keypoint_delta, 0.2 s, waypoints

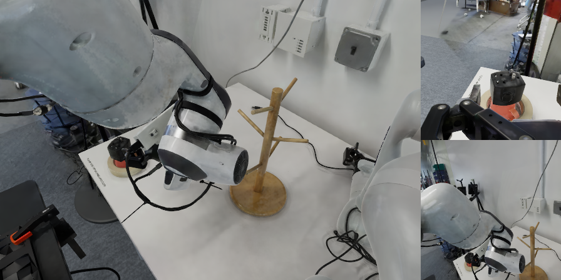R -203 480 527, -77 31 55, 57 -6 82, 87. Camera 631, 0 67 74, 100 0 0

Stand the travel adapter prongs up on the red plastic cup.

done
